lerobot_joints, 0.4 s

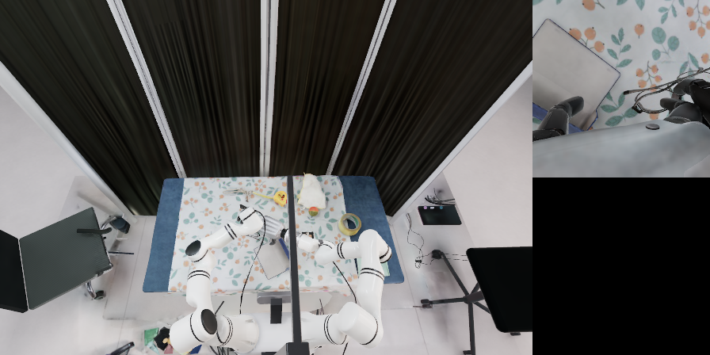R joints 63 -87 11 -88 -77 35 -21, 393 50 127, -10 33 -94, 46 85 25, 84, tips -4 79 138, -11 149 141, -19 85 83, -35 87 75, -51 85 66. L joints -71 -106 -80 -70 -38 87 158, 414 124 114, -56 11 -82, 80 -16 -57, 0, tips -2 100 106, 16 108 137, 24 79 93, 38 81 81, 52 81 67. Camera -86 48 1362, 54 -1 -84, -1 -100 1
{"right_j1.pos": 63.4, "right_j2.pos": -86.6, "right_j3.pos": 11.5, "right_j4.pos": -87.7, "right_j5.pos": -77.3, "right_j6.pos": 35.0, "right_j7.pos": -21.5, "right_grip.pos": 80, "right_thumb_x.pos": -4.5, "right_thumb_y.pos": 78.8, "right_thumb_z.pos": 138.3, "right_index_x.pos": -10.9, "right_index_y.pos": 149.4, "right_index_z.pos": 141.5, "right_middle_x.pos": -19.0, "right_middle_y.pos": 85.3, "right_middle_z.pos": 82.8, "right_ring_x.pos": -35.2, "right_ring_y.pos": 86.8, "right_ring_z.pos": 75.4, "right_little_x.pos": -51.1, "right_little_y.pos": 85.1, "right_little_z.pos": 66.5, "left_j1.pos": -71.0, "left_j2.pos": -106.1, "left_j3.pos": -79.6, "left_j4.pos": -70.4, "left_j5.pos": -37.9, "left_j6.pos": 87.3, "left_j7.pos": 157.7, "left_grip.pos": 0, "left_thumb_x.pos": -2.4, "left_thumb_y.pos": 99.7, "left_thumb_z.pos": 105.9, "left_index_x.pos": 16.1, "left_index_y.pos": 108.4, "left_index_z.pos": 136.7, "left_middle_x.pos": 24.0, "left_middle_y.pos": 79.4, "left_middle_z.pos": 92.7, "left_ring_x.pos": 37.8, "left_ring_y.pos": 81.0, "left_ring_z.pos": 80.8, "left_little_x.pos": 51.9, "left_little_y.pos": 81.3, "left_little_z.pos": 67.3}

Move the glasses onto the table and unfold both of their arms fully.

{"right_j1.pos": 63.5, "right_j2.pos": -87.3, "right_j3.pos": 11.1, "right_j4.pos": -85.7, "right_j5.pos": -79.2, "right_j6.pos": 34.9, "right_j7.pos": -19.4, "right_grip.pos": 78, "right_thumb_x.pos": -4.5, "right_thumb_y.pos": 78.7, "right_thumb_z.pos": 138.3, "right_index_x.pos": -10.9, "right_index_y.pos": 149.5, "right_index_z.pos": 141.5, "right_middle_x.pos": -19.0, "right_middle_y.pos": 85.3, "right_middle_z.pos": 82.8, "right_ring_x.pos": -35.2, "right_ring_y.pos": 86.8, "right_ring_z.pos": 75.4, "right_little_x.pos": -51.1, "right_little_y.pos": 85.1, "right_little_z.pos": 66.5, "left_j1.pos": -71.0, "left_j2.pos": -106.1, "left_j3.pos": -79.6, "left_j4.pos": -70.4, "left_j5.pos": -37.9, "left_j6.pos": 87.3, "left_j7.pos": 157.7, "left_grip.pos": 0, "left_thumb_x.pos": -2.4, "left_thumb_y.pos": 99.7, "left_thumb_z.pos": 106.1, "left_index_x.pos": 16.0, "left_index_y.pos": 108.2, "left_index_z.pos": 136.7, "left_middle_x.pos": 23.9, "left_middle_y.pos": 79.4, "left_middle_z.pos": 92.7, "left_ring_x.pos": 37.8, "left_ring_y.pos": 81.0, "left_ring_z.pos": 80.8, "left_little_x.pos": 51.9, "left_little_y.pos": 81.3, "left_little_z.pos": 67.3}
